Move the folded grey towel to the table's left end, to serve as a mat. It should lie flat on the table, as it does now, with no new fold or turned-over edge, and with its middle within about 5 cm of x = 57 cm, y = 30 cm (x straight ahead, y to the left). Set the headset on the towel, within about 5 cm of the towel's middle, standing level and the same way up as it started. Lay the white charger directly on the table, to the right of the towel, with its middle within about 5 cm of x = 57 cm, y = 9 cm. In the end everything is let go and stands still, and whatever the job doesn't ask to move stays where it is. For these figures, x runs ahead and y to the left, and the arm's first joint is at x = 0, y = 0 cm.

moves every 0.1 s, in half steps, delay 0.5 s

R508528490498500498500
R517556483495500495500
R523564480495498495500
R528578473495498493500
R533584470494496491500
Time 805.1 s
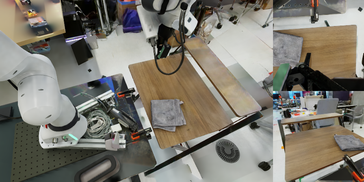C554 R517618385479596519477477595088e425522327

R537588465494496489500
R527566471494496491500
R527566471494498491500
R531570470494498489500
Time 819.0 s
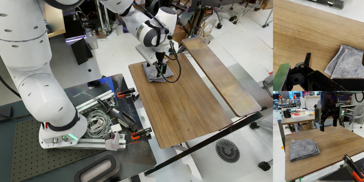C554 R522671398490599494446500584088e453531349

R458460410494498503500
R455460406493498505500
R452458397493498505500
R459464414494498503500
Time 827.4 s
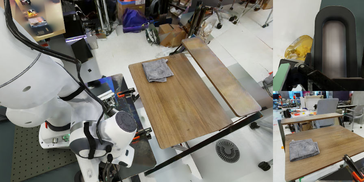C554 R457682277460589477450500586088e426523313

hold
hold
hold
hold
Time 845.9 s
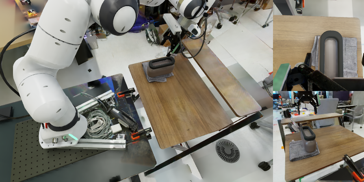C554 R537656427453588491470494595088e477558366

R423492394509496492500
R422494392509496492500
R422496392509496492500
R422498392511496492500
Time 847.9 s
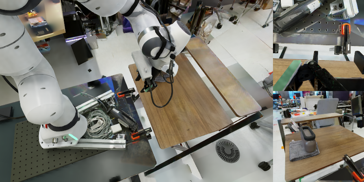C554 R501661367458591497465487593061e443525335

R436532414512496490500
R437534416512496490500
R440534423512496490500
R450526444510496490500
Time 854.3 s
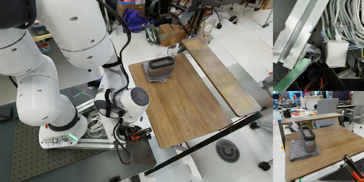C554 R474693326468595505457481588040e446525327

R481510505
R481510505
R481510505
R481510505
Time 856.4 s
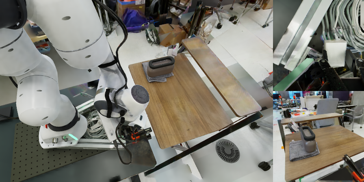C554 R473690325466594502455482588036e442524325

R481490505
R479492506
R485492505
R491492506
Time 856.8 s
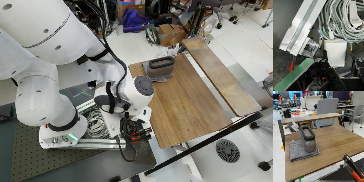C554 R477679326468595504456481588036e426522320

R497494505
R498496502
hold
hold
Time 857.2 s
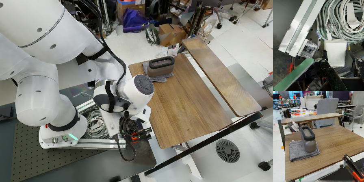C554 R475678327467594504457481588036e424522319

hold
hold
hold
R521498515
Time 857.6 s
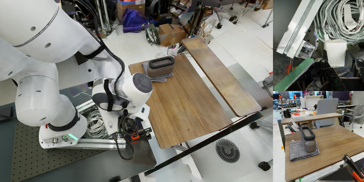C554 R474677327467594504458481589036e422522319

R538496530
R561492548
R576490566
R581492571
R584498573
R583502571
R586504572501502506490
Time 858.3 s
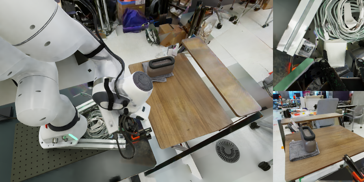C554 R476676329468595504457482589036e422522319

R569506557501502506490
R569510559
R572512563
R579512572
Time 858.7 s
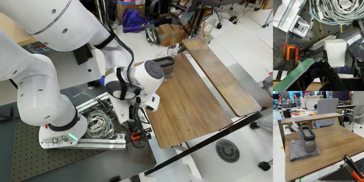C554 R488673339469595504457482588036e429522323

R567514561
R570520563
R572524565
R579526572
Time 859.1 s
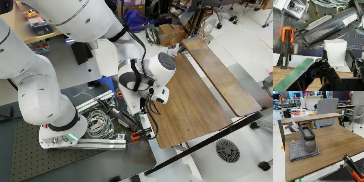C554 R497672346469595505457482588036e437523327

R567526561
R570532563
R572536567
R579540572
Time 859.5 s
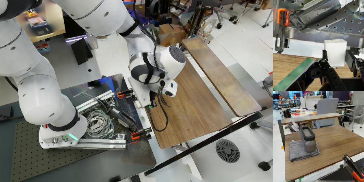C554 R505672353469595504457482588036e444525332

R567536561
R568542563
R570548565
R577552572
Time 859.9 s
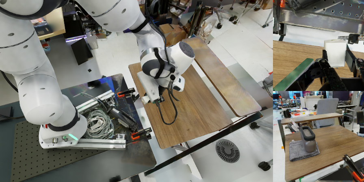C554 R516674361469595504457482588036e453529338

R565548562
R565552562
R570554563
R575556570
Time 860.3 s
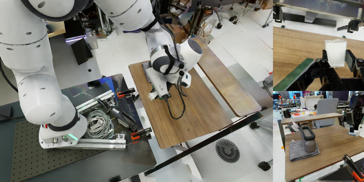C554 R523677367468595504457482588036e460533342

R563550560
R563560560
R565566560
R568572563
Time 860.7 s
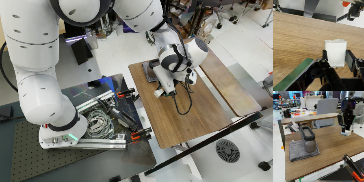C554 R533681375468595504457482588036e468539347

R557566557
R542570545
R530570535
R523568528
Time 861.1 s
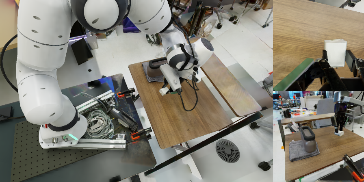C554 R541686381468595504457482588036e474546351

R519562525
R516556524
R516550522
R516544522
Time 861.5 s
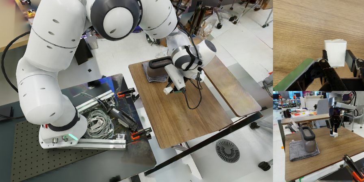C554 R547693386468595503457482588036e481554355

R516542520
R514542520
R514544520
R512540520
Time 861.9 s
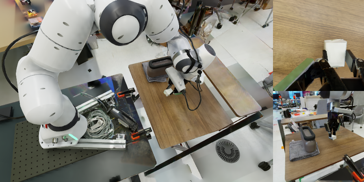C554 R549699387467594503457482588036e484559357

R511534518
R511530518
R511526516
R509524517
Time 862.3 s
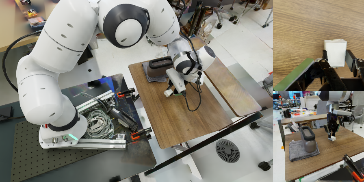C554 R550701388467594503457482588036e485561357

R509524517
R508524513
R508518509
R507512505
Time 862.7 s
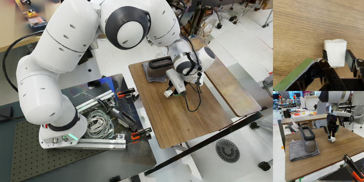C554 R550703388466594503457482588036e486563358

R505506503
R500506502
R500506500
R500506500
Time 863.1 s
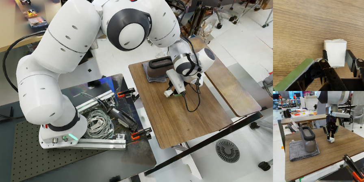C554 R551705390466594505459481589036e487564358

R500506500
R500506500
R500506500500498498525
R500506500500498498525
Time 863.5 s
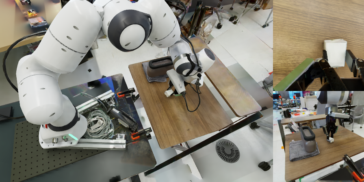C554 R551705390467594505459481589036e487565358

R500506500500498498525
R498506500500498500525
R496500499498498500516
R498492500500500500507
R502488500
R502488498
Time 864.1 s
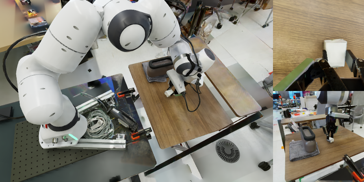C554 R551706390467594505458481589041e487565358

R499488496
R497490496
R495490495
R495492495
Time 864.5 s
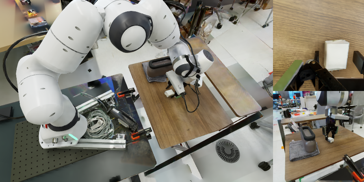C554 R551708391467594505458481589062e488566359

R493494495
R499476494
R505456493
R511420492498500502526
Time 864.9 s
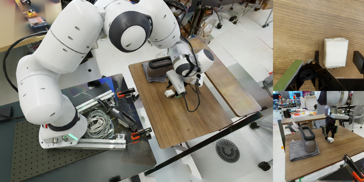C554 R552707391468594505458481588062e487566359

R515394491498500502526
R506370489498500502523
R496358487496498503514
R481354483494498503505
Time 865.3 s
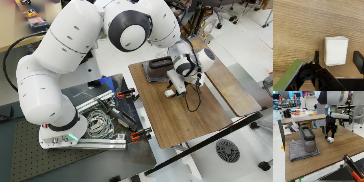C554 R553705390468595505458481589062e487564358

R470356477494500503500
R470402477492500501500
R476446478492500501500
R480486481492500501500
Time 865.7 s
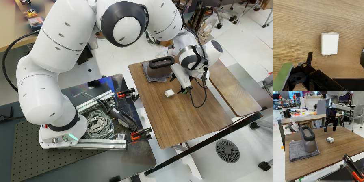C554 R555691391468594507458479588085e484558356

R485508484490500502500
R491514485490500502500
R496510487490500500500
R501506492494500499500
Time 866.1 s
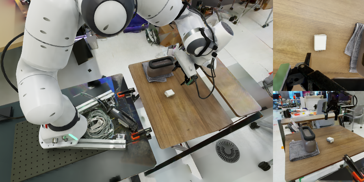C554 R554669390468594508458478588088e477548352

R502502498
hold
hold
hold
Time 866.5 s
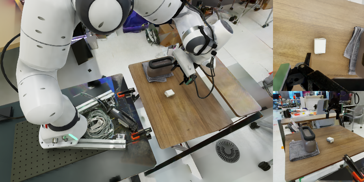C554 R552669389467594507458479588088e475547351

hold
hold
hold
hold
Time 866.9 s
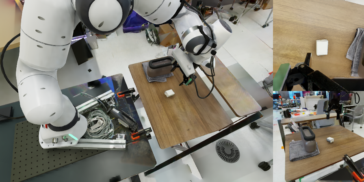C554 R551670388467594504458481589088e475546352

hold
hold
hold
hold
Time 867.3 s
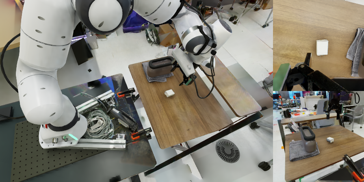C554 R551670388467594504458481589088e475546352

hold
hold
hold
hold
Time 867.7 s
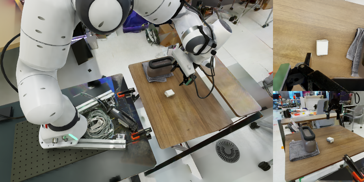C554 R551670388467594504458481589088e475546352

hold
hold
hold
hold
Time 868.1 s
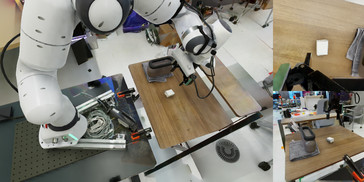C554 R551670388467594504458481589088e475546352

hold
hold
hold
hold
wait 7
done
